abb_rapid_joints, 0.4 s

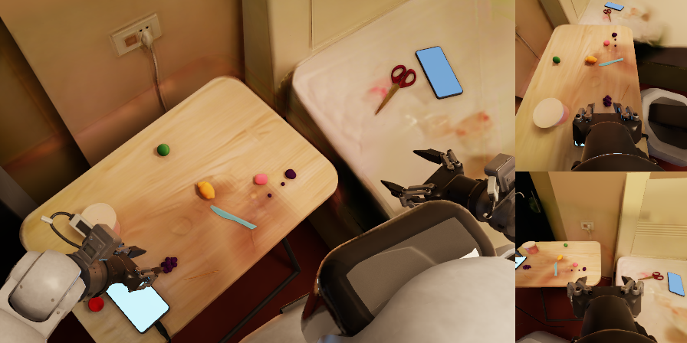R joints -117 73 72 135 23 -31 -38, 298 -340 291, 80 20 -57, 25 -97 1, 90. L joints 13 -23 48 -112 -39 37 25, 385 138 180, 18 -46 -87, -94 -34 -1, 49. Camera 24 99 1187, 39 -20 -90, -47 -88 0
T_ROB_R: MoveAbsJ [-116.8,72.6,71.9,134.6,23.5,-31.1,-37.9], vmax, fine, tool0;
T_ROB_R: g_MoveTo 89.8;
T_ROB_L: MoveAbsJ [13.1,-23.1,47.7,-112.0,-39.2,37.4,24.5], vmax, fine, tool0;
T_ROB_L: g_MoveTo 49.1;

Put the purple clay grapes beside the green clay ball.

T_ROB_L: MoveAbsJ [11.9,-21.3,50.5,-113.7,-40.4,36.2,23.2], vmax, fine, tool0;
T_ROB_L: g_MoveTo 50.3;
